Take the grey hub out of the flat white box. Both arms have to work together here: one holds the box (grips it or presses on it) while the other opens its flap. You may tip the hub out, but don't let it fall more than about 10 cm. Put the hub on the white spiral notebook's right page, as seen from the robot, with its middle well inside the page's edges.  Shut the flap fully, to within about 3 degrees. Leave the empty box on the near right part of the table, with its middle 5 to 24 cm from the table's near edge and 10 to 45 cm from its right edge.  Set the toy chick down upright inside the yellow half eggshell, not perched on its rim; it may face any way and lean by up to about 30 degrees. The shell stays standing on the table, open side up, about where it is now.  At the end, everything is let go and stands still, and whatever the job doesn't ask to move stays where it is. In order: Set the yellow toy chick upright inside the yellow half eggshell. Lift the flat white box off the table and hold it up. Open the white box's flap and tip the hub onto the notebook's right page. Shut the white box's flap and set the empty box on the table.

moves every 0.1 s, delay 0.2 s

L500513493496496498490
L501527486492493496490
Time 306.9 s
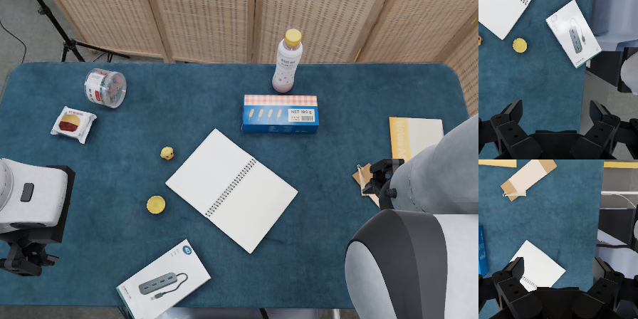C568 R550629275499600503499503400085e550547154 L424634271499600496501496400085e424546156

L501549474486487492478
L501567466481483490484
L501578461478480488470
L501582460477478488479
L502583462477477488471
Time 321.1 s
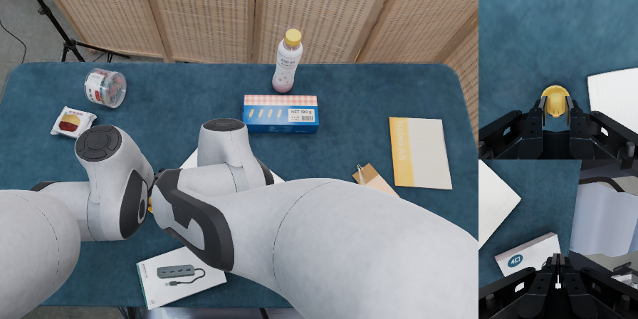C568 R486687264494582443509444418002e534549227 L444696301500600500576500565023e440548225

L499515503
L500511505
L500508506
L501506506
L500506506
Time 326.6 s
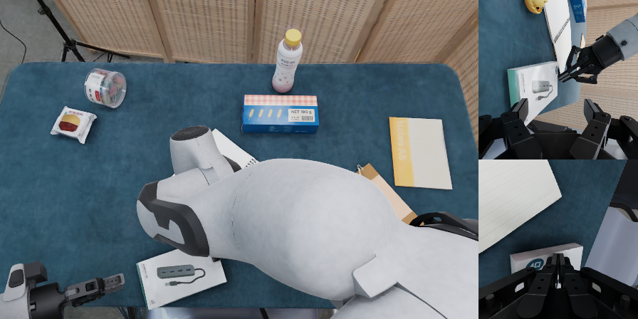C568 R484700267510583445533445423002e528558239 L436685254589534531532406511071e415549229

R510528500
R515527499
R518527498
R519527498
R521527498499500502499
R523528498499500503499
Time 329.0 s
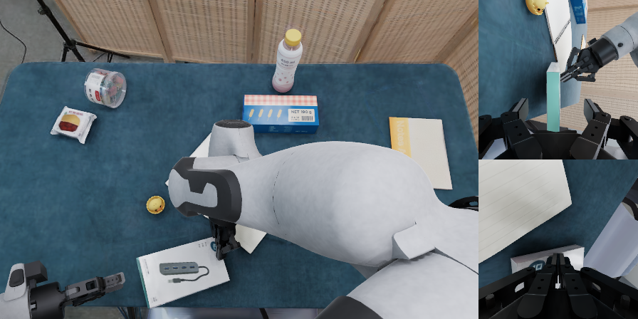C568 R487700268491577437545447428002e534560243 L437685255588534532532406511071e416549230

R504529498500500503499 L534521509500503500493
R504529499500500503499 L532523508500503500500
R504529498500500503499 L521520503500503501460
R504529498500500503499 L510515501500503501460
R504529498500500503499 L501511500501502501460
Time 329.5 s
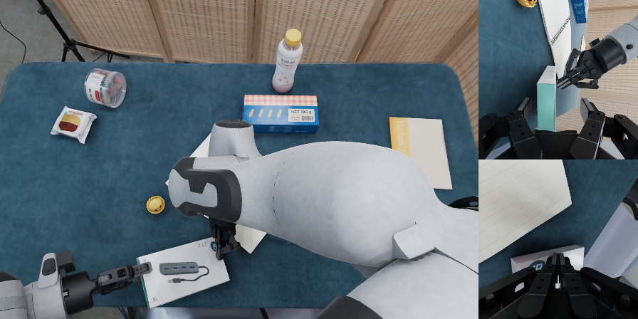C568 R487700268491577437545447428002e534560243 L450689260589534531531406512060e421551234

R504529498500500503499 L497508501502502501460
R502513499500500502499 L497507501502501501460
R500497500500500500499 L497506501502501500467
R506491502 L499504502502501499476
R513486504 L500503502501501499480
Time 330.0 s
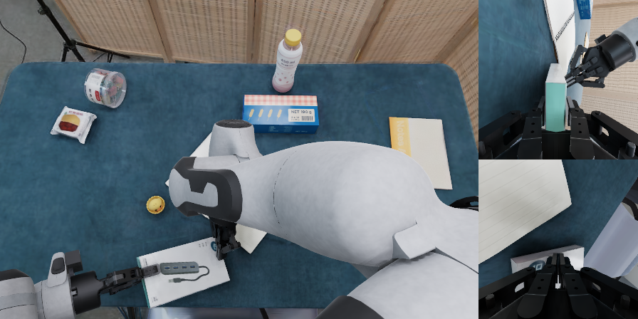C568 R487700268490577437545447428002e535559243 L451691259589535530533406512020e423553237

R523480512503507508499 L498491505501501499480
R533475519505514516499 L497478507500500499480
R544468525508521527499 L504465521501503494490
R553464529511526534499 L511453534501507490490
R559466530514530538499 L523452550502512483490
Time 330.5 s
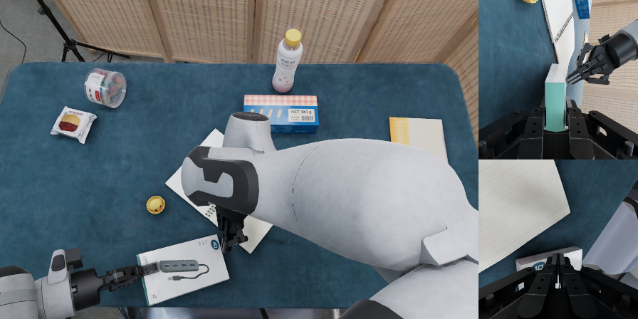C568 R493696275476577441542454422002e541557240 L450690262589534529532406510020e424554238

R560470530516532539499 L532456559503517479490
R552473527517531539499 L537466560502520477490
R542473525516530539499 L537477559501522477490
R523478521515526536499 L529487549499520480490
R510484520514524533499 L521493543499517483490e500544546
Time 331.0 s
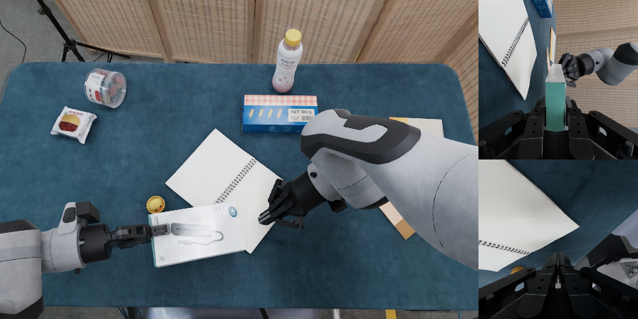C568 R515685289424560476519484403002e557552234 L462673283599508515509400499020e425556241

R492492513511515522499 L508497528498510488490e495530530
R480498507507508514499 L498496516498506493490
R472498503505503508499 L492494506497502496490
R468495502504501505499 L491491502497501498490
R470492501504501504499 L492489500
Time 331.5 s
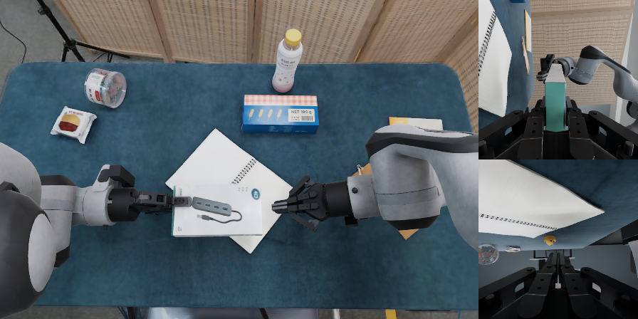C568 R517683293409540498501496400002e565554235 L470674294600494501494400498020e428568253

R473492501504501502499 L494489499
R481488500504501501499 L495490499
R488484500504502501499 L497492499
R493480500504502500499 L499493499
R496477500504502500499 L501495499
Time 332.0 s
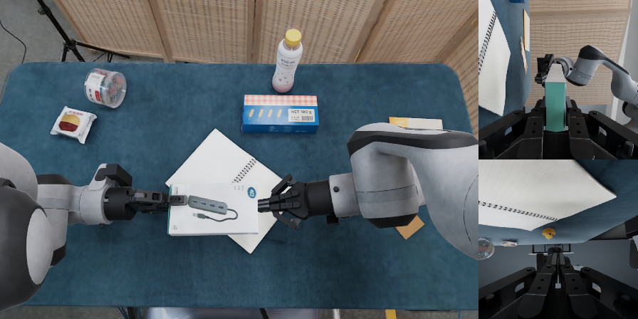C568 R508681294407538497502497400002e563554235 L467673294600493501493400501020e427569254

R497477499503502500499 L501497499
R497476498502502501499 L501499498
R497477497501502502499 L501501498
R497478497501502502499 L501502498
R497482497501502502499 L501502498
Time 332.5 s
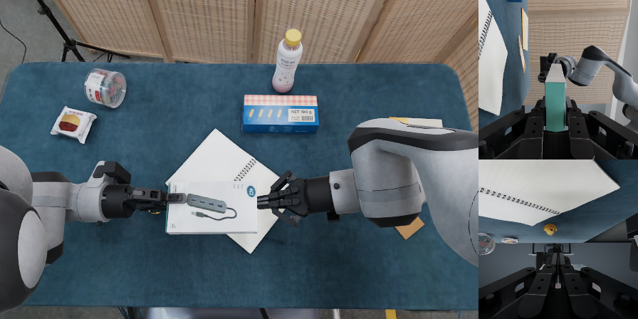C568 R508676295408539498502499400002e561551232 L467671294600493500493400501020e426567253

R497485497501502502499 L501502499
R497487496501502503499
R496489496500502503499
R496490497500502503499
R496490498501502503499
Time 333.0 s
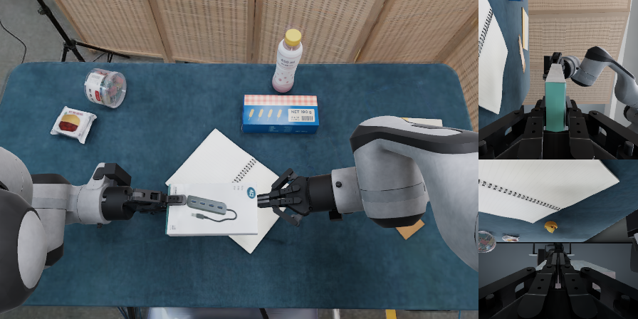C568 R508674294408540498502499400002e560549229 L467671293600492500492400501020e426567253

R497491498
R498492498 L500502501
R498493498 L500503501
R497495498 L500504501
R497496499 L500505501
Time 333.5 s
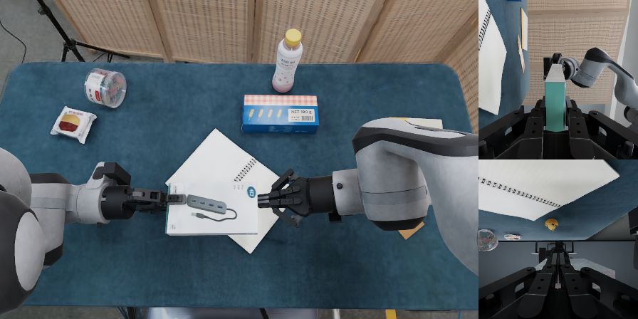C568 R508673294408539500499499400002e560549228 L468670294600492500492400501020e426567253

R497497499 L500505501
R500496499 L500505501
R503494499 L500505501
R506493500 L500506501
R508494500 L500506501
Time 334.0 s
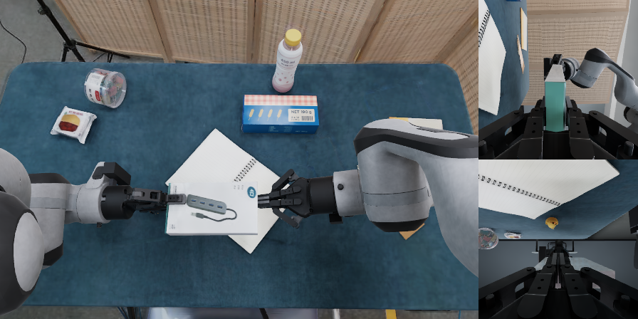C568 R508672294407538501499500400002e560548227 L468670294600492500492400500020e426567252

R510494500 L499508501
R511494500 L499509501
R512494500 L498509501
R512494501 L498510501
R513493501 L497511501
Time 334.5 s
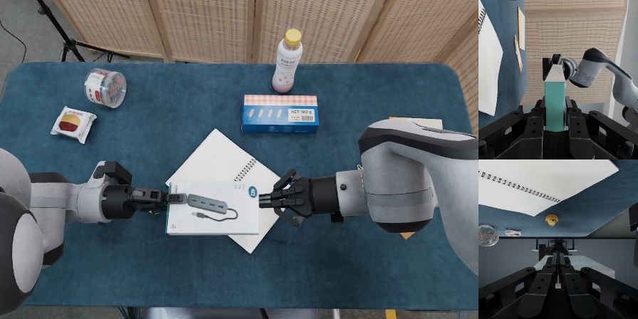C568 R509670294407537501499500400002e560548226 L468669294600491500491400500020e426566252

R513493501 L497511501
R513492501 L497511501
R512492501 L497511501500499503490
R514493501 L497511501500499503490
R517494501 L497511501500499503490
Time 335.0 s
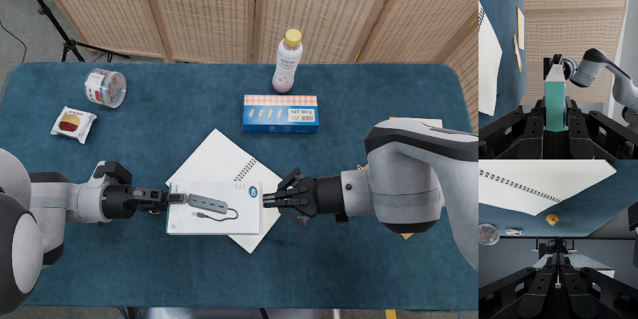C568 R511669294407537501499501400002e560547225 L468668294600491500491400500020e426566252

R522493501 L497511501500499503490
R527493501 L498511500
R525483502498499505499 L498507500
R522474503497499511499 L499502500
R518472505497500514499
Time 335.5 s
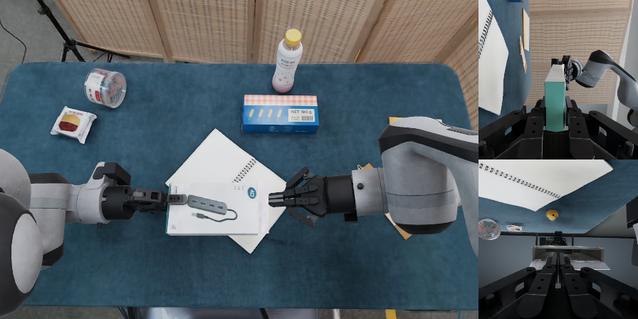C568 R515664293406533501500503400002e561546223 L468671294600494501494400500020e426566252

R515477506497500513499 L500497501
R512491506497500507499 L501495502
R510502507497500503499 L501494502
R509510507497500500499 L501494501
R509512508497500498499 L500496501
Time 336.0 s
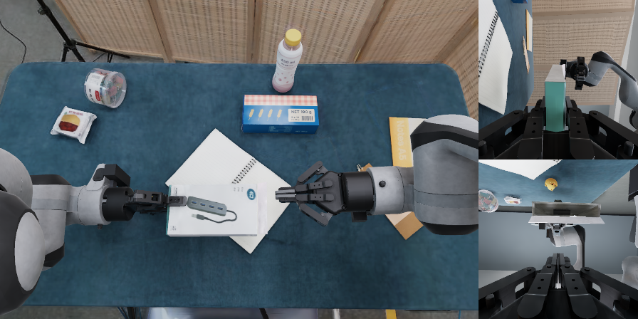C568 R517651292401516500500503400002e563546221 L468672294600495501495400500020e426567253

R509514508497500498499 L500498501
R510514509497501498499
R509514508497500498499
R506513505497500498499
R503510503498499498499
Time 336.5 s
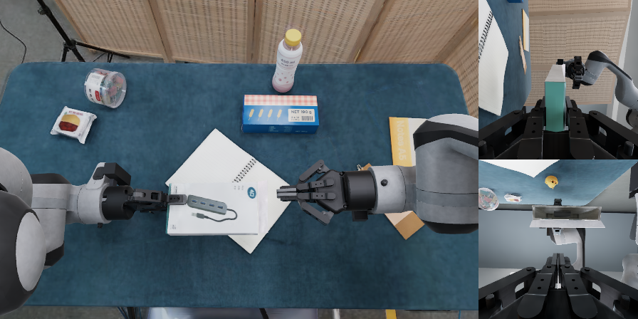C568 R519652293401515501499502400002e564547222 L468671294600493501493400499020e426567253

R500506501
R498502500
hold
R499498499
R500498499
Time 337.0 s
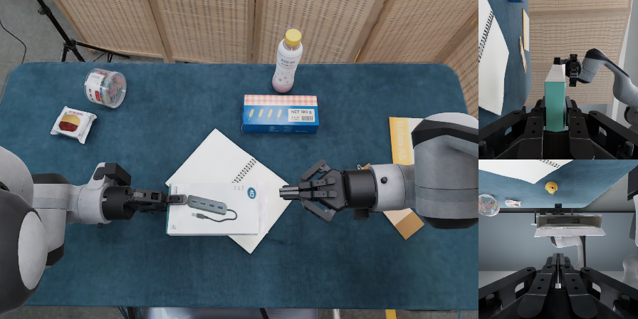C568 R519655294401516499501500400002e565548225 L468671294600493501493400500020e427567253

R501498498
R501498498
R501498498 L496503508499500508490
R501498498 L492508516499500516490
R500498498 L486513527499500528490
R500499498 L484513535499501537490
R500500497 L489502530500501538490
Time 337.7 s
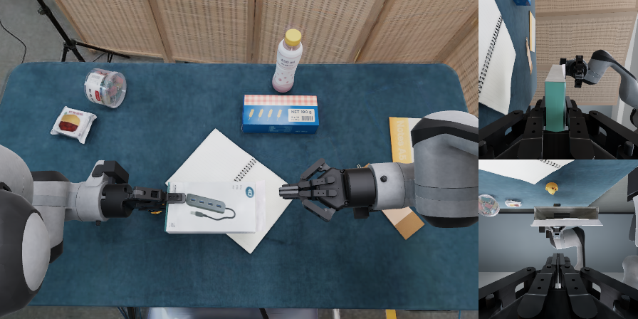C568 R519655294401517499501500400002e565548225 L465675297600504501504400500020e428565250

R500500497 L495492523500501535490
R500501498 L502483511500500529490
L506480502500500525490
L507479495500499521490
L507478491500498520490
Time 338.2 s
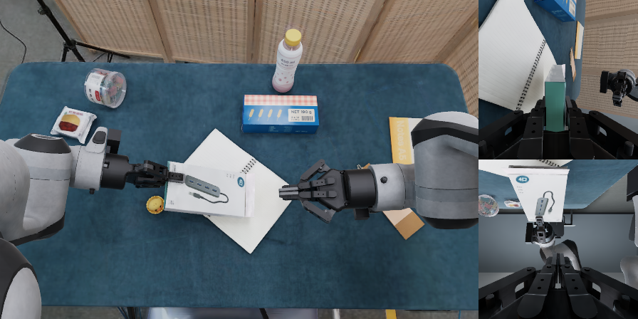C568 R519655294401517499501500400002e565548224 L465676309590544499544410499020e433555239

R493500501500501506499 L502483490500498514490
R484500501500500513499 L498487490500498509490
R477499501500500519499 L494492491500498505490
R471500502501500524499 L491497492501498504490
R477502504502501520499 L491499493501499504490
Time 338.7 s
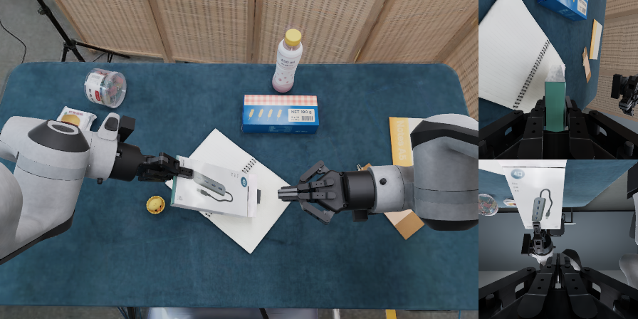C568 R517654293401512499501498400002e565549226 L469671308583556499556417500020e434548229

R486502506502501514499 L493498494501499504490
R494500508502501509499 L483494495501499502490
R497496510503501507499 L474491497501499499490
R498494511503501506499 L469491495500499491490
R498494510503501506499 L468492491500500484490
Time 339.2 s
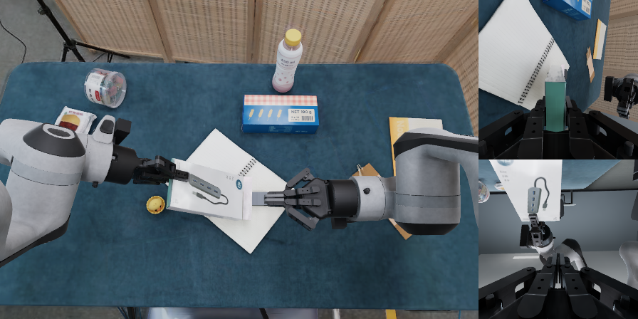C568 R512656291400500499501497400002e569553232 L465671307581559500559419500020e432548227

R498497508502500505499 L486498483501501473490
R498500505501500503499 L502506479502501466490
R499502502 L517514479502500462490
L525519480502500460490
L525521485502500463490
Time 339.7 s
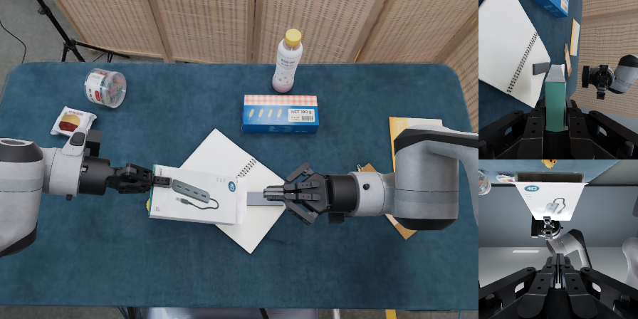C568 R511654294400495500500500400002e569554234 L460666299595531500531405501020e428551233

L521519489502499467490e491556563
L512515499502499477490e490543546
L504509507503498486490
L498503513503498492490
L497499514503498494490
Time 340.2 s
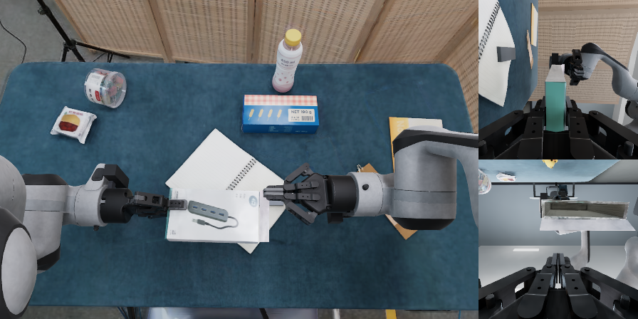C568 R512655294400494500500500400002e570555235 L468672290600498498498400503020e427563249

L497498512503498495490
L498499510502498495490
L498502507502498496490
L499504504501499497490
L499505502
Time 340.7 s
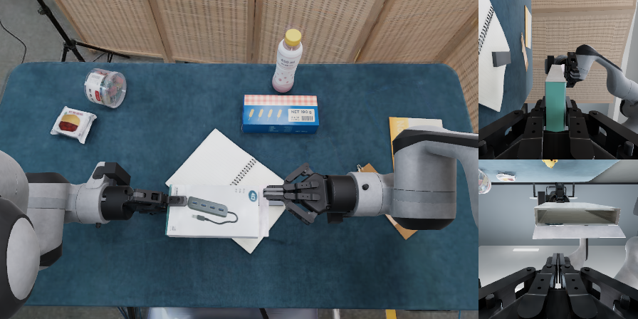C568 R512655294400494500500500400002e570555234 L468670293600495500495400501020e426566251

L500503501
hold
hold
L500498500
L500498499
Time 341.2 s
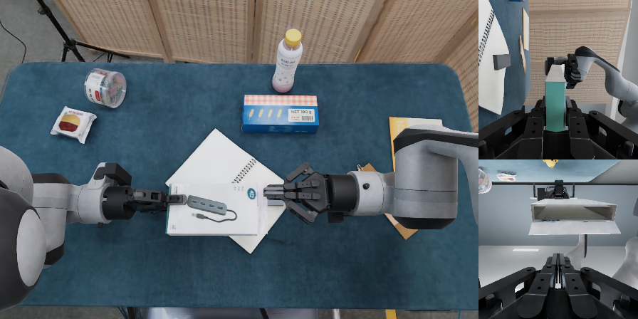C568 R512654294400495500500500400002e570555234 L468672294600493500493400500020e426568253

L500498499
L500498499
L500498499
L500498499
L500498499
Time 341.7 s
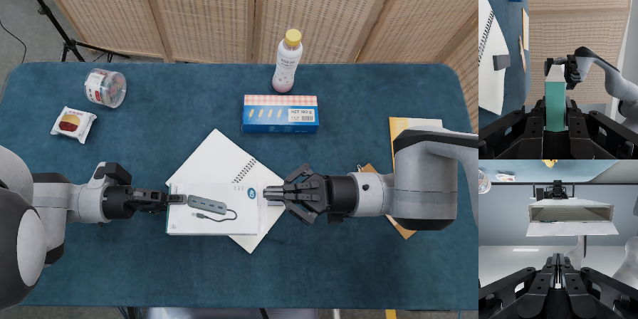C568 R511654294400495500500500400002e570555234 L468672294600493500493400500020e426568253

L500498499
L500498499
L500498499
L500498499
L500499498
L500500498
L500500498
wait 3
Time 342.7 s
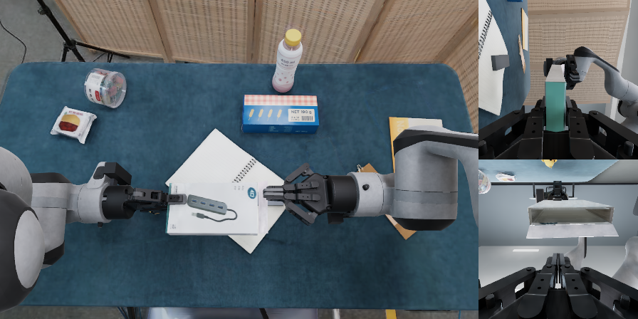C568 R511654294400495500500500400002e570554234 L468671294600492500492400500020e426567253

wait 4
R499511500
R499522500
R501530499
R503535499
R505537501502499503499
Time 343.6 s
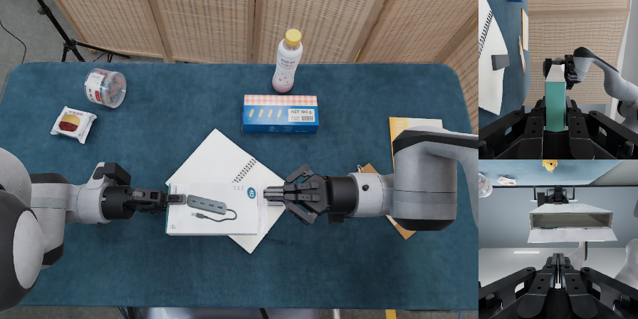C568 R512657293400497501499498400002e571556235 L467671294600493500493400500020e426567253

R507538503503499503499
R505537505503499502499 L501498500
R502536505503499502499 L501496500
R497528505503499502499 L501496500
R494522505503499501499 L500496500
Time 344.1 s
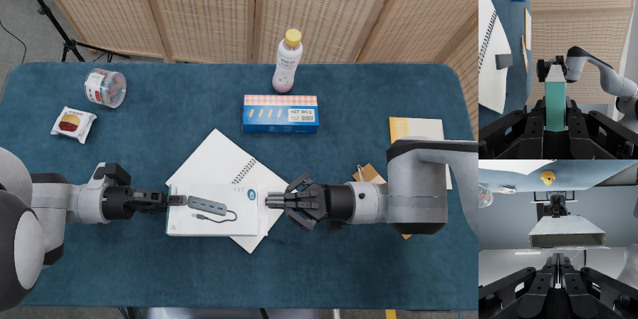C568 R513667292400496501499497400002e574561241 L468672294600494500494400501020e426567253

R491515504503499501499 L500496500
R488509504504499501499
R485505504504499501499
R482503504504500501499
R483502505503500502499
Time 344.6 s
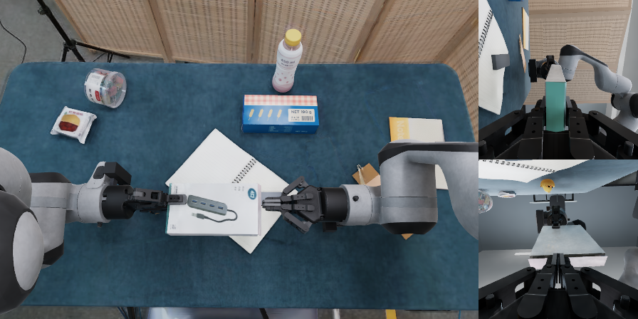C568 R512671292400496500500497400002e575564244 L468671294600493500493400500020e426567253

R484501504503501502499 L500502500
R488500504503501502499 L501502500
R490500503503501502499 L502502500
R496499503503501502499 L502502500
R501498503503501502499 L502502500
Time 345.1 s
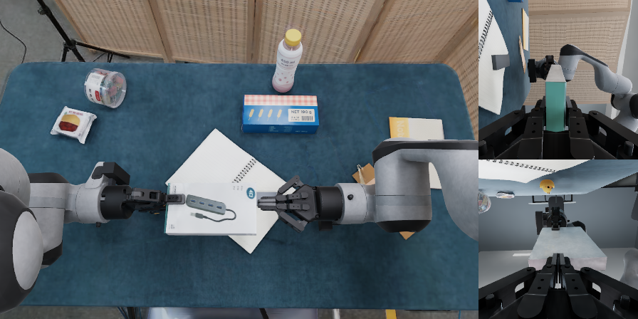C568 R510671293400497499501497400002e574564244 L467671294600493500493400500020e427567252

R514495503503501501499 L516504497500500502490
R526491504503501500499 L530506493500500504490
R549485504503500496499 L552509488500500507490
R567479504503499494499 L568511484500500510490
R582479505503498487514 L578511481501500513490
R589481505503496481514 L581510480501499514490
R592486505502495475524 L578508481501498514490
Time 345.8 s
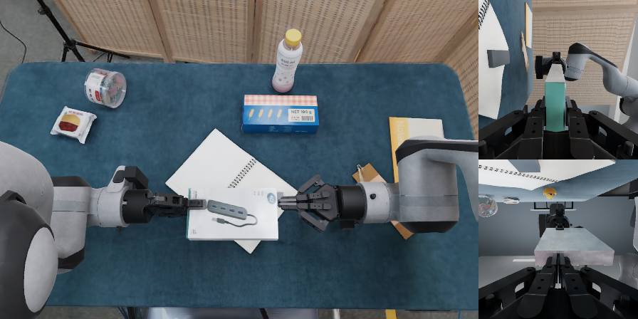C568 R527670293400506500500500400004e576561239 L485674290600499499499400501020e433564249

R591490505502494473515 L574507483501498513490
R590495505502493471526 L571506485501497513490
R590500505502493470518 L569507487501497513490
R588503506502494470522 L570507488501497513490
R586505506502494471513 L570507488501498513490e521493479
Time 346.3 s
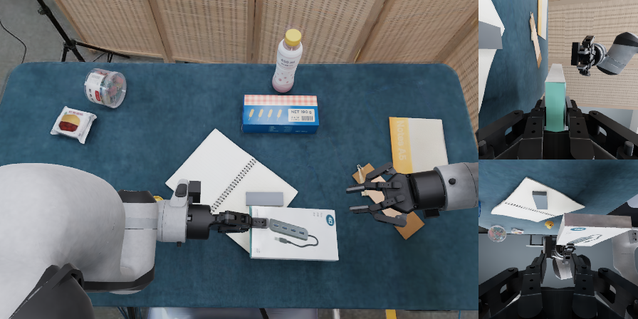C568 R564666293409541494507502400041e576554229 L517678281599514498514401500020e446558239

R572505505501495476518 L571508490501498512490e522497483
R559505504500495481510 L572508493501498512490
R535505503499497489506 L560515500501498511490
R517506502499498494500 L548523505501498511490
R506507501499498498500 L533530511500498509490
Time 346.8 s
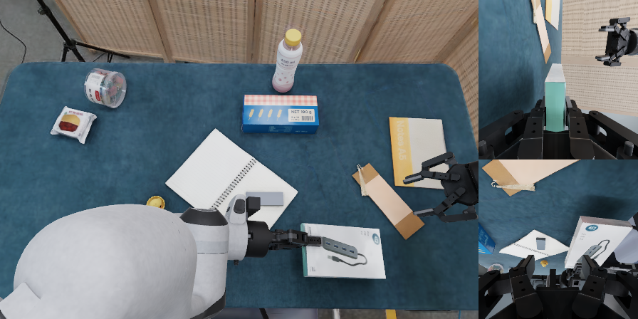C568 R591666294427568492512501401060e576552226 L545681271596528498528404500020e455557232

R502507500 L522537515500497508490
R501507500 L513534517500497512515
R501506501 L509528516501497516515
R501506501 L507524514501498520533
R501506502 L507522512501499521526
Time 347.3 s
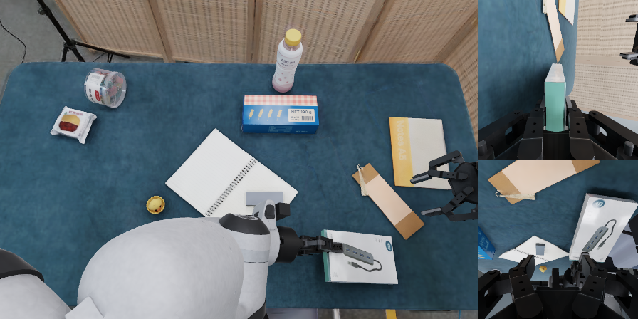C568 R592666294428569491513501401060e576552226 L553690271591541499541409500027e462560231

R501505502 L503525510501499522524
R501503502 L499530510501500523515
L487526510501500517508
L478521511500499511500
L468513512501499506500
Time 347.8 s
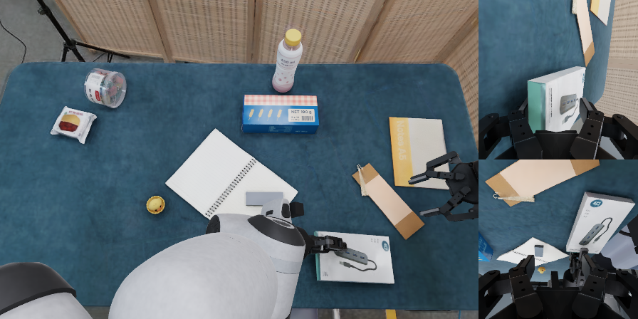C568 R592668295428569490514500401060e576553227 L553697271577563499563423500060e466561228

R500498499 L460507511501499504500
R499498499 L457485510
R499498499 L455464508
R499499499 L458451507
R499499499 L463444505
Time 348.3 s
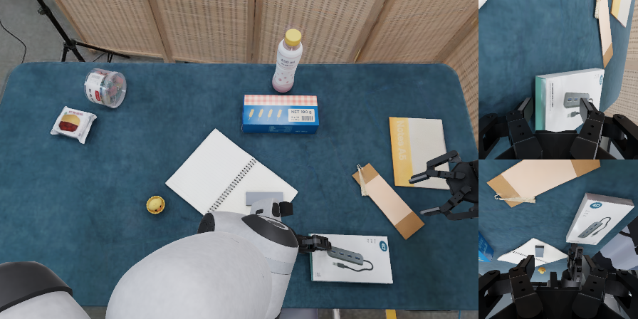C568 R593668295428569490514500401060e577553227 L542699273573568499568427501060e463558227

R499498499 L473456502
R499499499 L482472500
R499499499 L488487500
R499499499 L492496501
R499499499 L494499503
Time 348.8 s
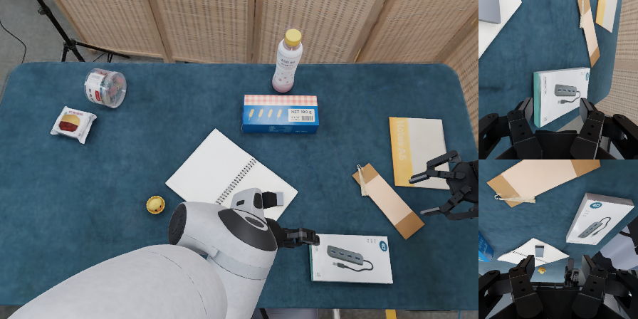C568 R593668295428569490514500401060e577553227 L534685273574567501567426500060e454550220

R499499499 L495498504
R499499499 L496498505
R499499499 L497497505
R499499499 L498497503
R499499499 L500497501
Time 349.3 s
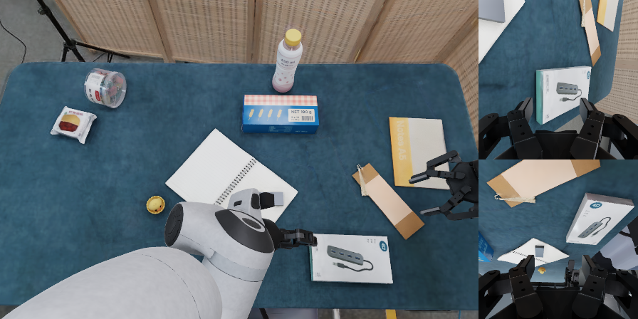C568 R593668295428569490514500401060e577553227 L533686274573568500568427500060e453550220

R499499499 L501498500
R499499499
R499499499
R499499499
hold
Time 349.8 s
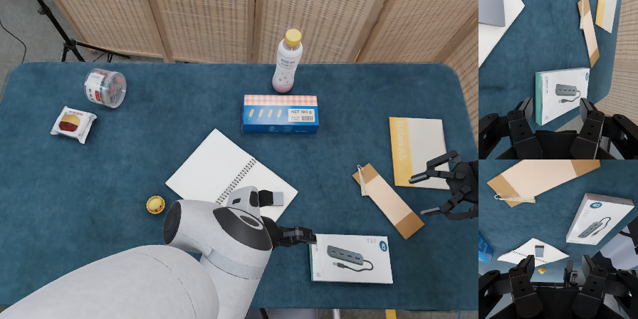C568 R593668295428569490514500401060e577553227 L533685274574567500567426500060e453549220

hold
hold
hold
hold
hold
